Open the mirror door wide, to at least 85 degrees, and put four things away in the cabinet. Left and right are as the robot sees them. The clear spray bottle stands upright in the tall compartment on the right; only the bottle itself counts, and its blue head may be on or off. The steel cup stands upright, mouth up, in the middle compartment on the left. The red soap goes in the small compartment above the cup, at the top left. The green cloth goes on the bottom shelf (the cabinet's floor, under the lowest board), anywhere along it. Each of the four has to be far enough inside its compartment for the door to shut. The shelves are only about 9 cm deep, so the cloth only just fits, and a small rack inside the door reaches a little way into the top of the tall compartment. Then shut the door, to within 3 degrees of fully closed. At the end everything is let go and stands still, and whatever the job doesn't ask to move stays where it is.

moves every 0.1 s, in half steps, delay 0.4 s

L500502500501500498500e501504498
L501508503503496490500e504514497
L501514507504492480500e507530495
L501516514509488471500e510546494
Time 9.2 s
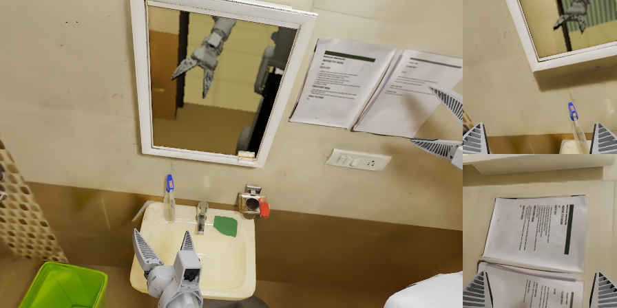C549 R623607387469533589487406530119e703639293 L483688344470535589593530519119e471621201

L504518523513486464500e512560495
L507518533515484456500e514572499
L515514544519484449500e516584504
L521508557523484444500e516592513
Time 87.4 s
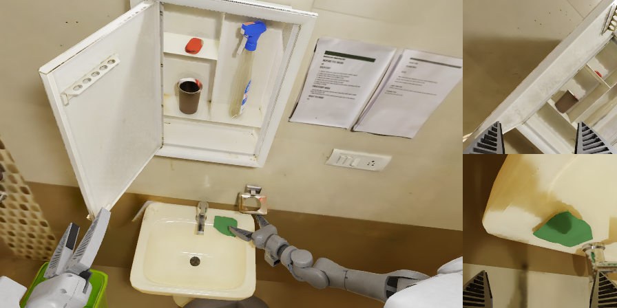C549 R555800415455555570416499446119e643699308 L451648328508509599571429501084e503654188

R497492514
R498492512
R498492512
R498492512
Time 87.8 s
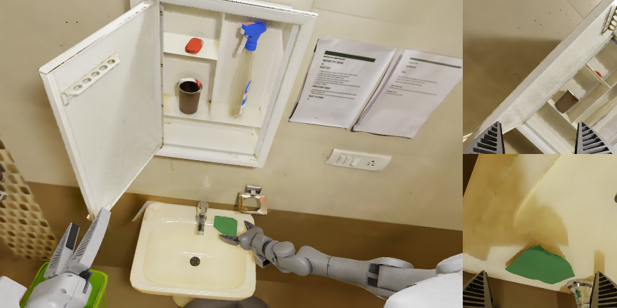C549 R547809412459568561417499444119e633699315 L451648328508509599571429501084e503654188

R499494511
R500496504
hold
hold
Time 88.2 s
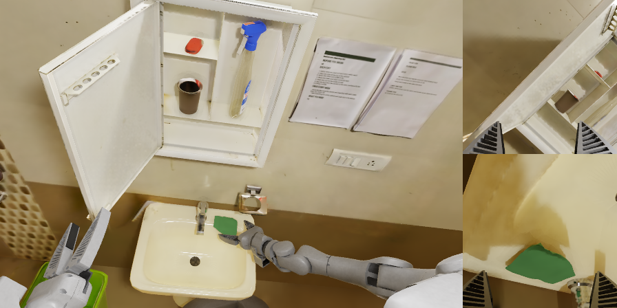C549 R547809413459568561417500444119e633698315 L451648328508509599571429501084e503654188

hold
hold
R498502504
R496504507
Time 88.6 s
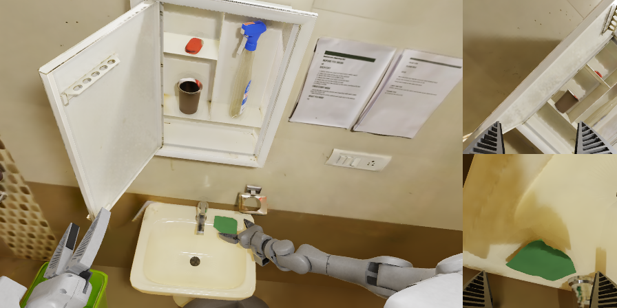C549 R547808414459567561417500444119e633698315 L451648328508509599571429501084e503654188

R493502510
R489500508
R490500506
R490500506
R489500508500500500500
R487500507
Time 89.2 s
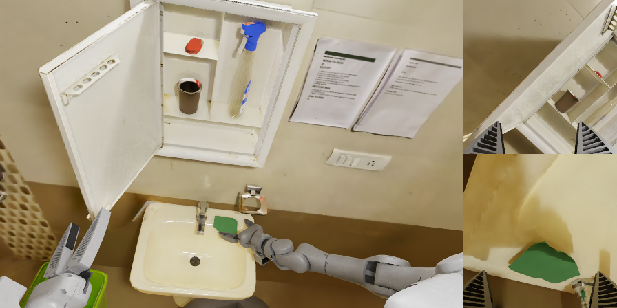C549 R547809415460568561417500445119e631698316 L451648328508509599571429501084e503654188

R488502505
R490502506
R489500508
R488500505500498500500
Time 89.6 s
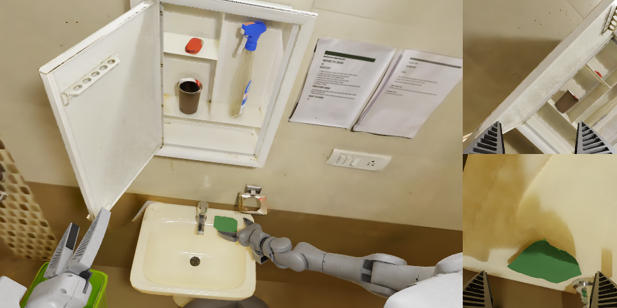C549 R546810417460568562416500445119e629698317 L451648328508509599571429501084e503654188

R489502503
R489504503
R491504504
R488504505
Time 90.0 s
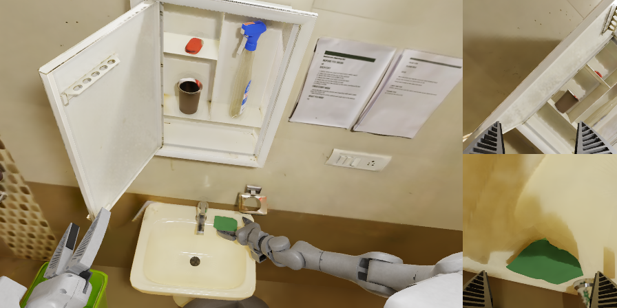C549 R545811418460568561416500446119e626698318 L451648328508509599571429501084e503654188

R489506503
R490504501
R490504501
R490504501
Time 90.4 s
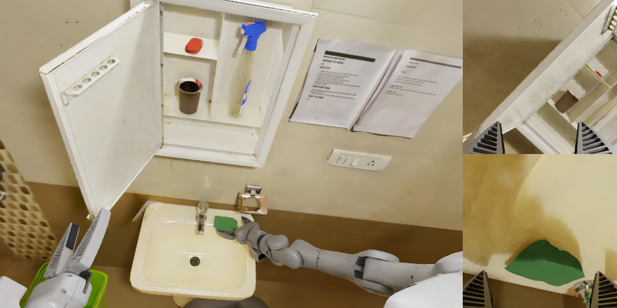C549 R545812419461569561416500446119e623697318 L451648328508509599571429501084e503654188

R490502501
R493502501
R494502499
R492500498
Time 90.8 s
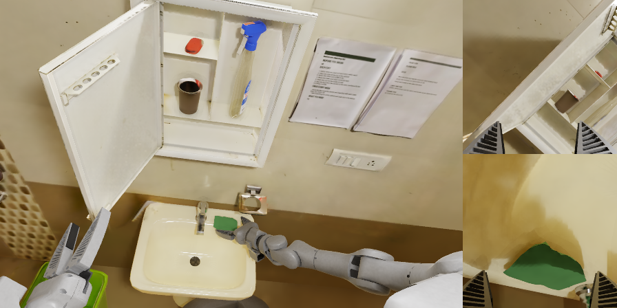C549 R544814420461569561416500446119e619697319 L451648328508509599571429501084e503654188

R492498498
R494498499
R494498499
R494498499
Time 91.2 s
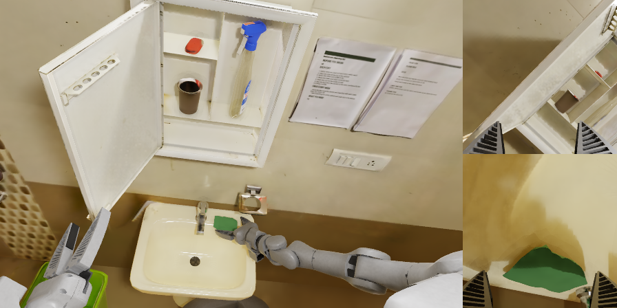C549 R544815420461569561416500446119e617696319 L451648328508509599571429501084e503654188

R496498500
hold
hold
hold
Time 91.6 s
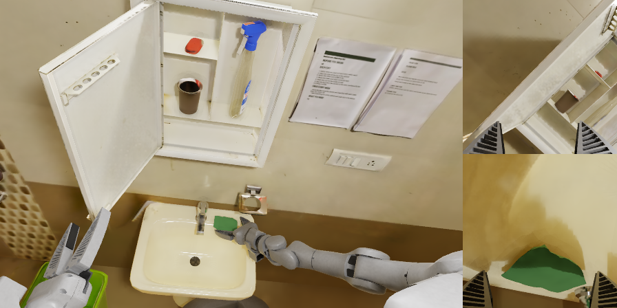C549 R544815420460568561416500445119e617696319 L451648328508509599571429501084e503654188

R497500501
R499500502498500499495
R500500500498500499495
R502502501500500500495
R504502500500502500495
R498500499500500500495
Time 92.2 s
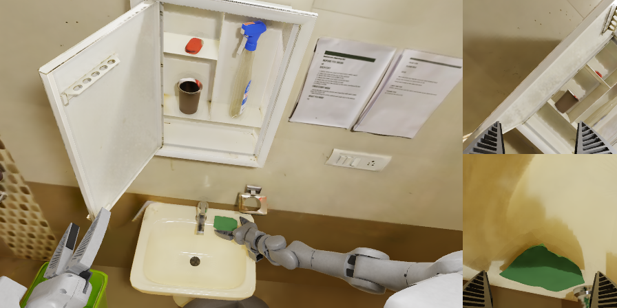C549 R543814420460568561417500445118e616696319 L451648328508509599571429501084e503654188

R500502500500500500495
R504504497498500499495
R497498501500500500495
R500500500500500500495
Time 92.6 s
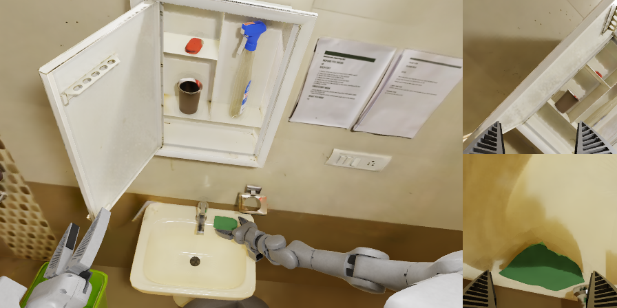C549 R543814420460568561417500445110e616696319 L451648328508509599571429501084e503654188

R502500501500500500495
R499498502500500500495
R499498502500500500495
R502500501500500500495
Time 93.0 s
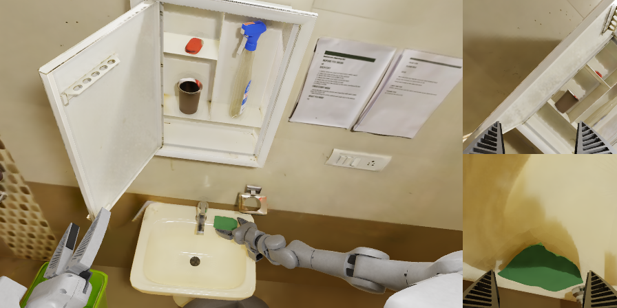C549 R543815420460569561417500445102e616696319 L451648328508510599571429501084e503654188

R502500501500500500495
R500500500500500500495
R500500500500500500495
R500500500500500500495
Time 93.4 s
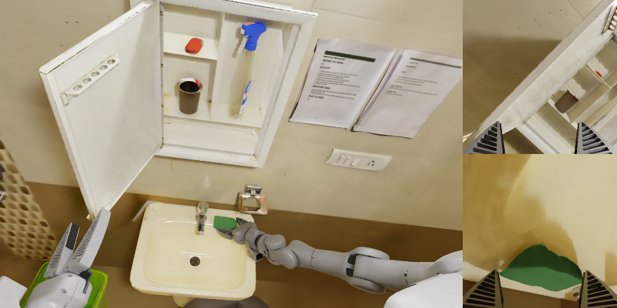C549 R543814420460569561417500445094e616696319 L451648328508510599571429501084e503654188

R500500500500500500495
R500500500500500500495
R500500500500500500508
hold
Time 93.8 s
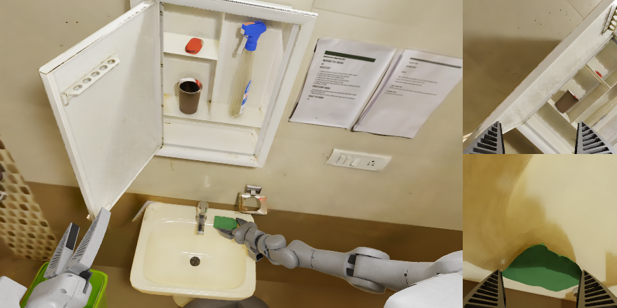C549 R543814420460569561417500445088e616696319 L451648328508510599571429501084e503654188

R500494500
R500486500
R505494496
R508508489
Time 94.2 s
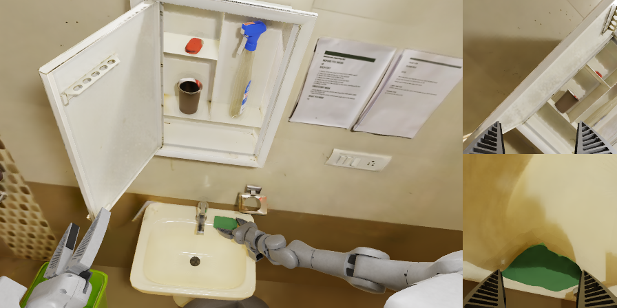C549 R543814420460569561417500445088e617696319 L451648328508510599571429501084e503654188

R509514487
R507512488
R505512487
R505510487
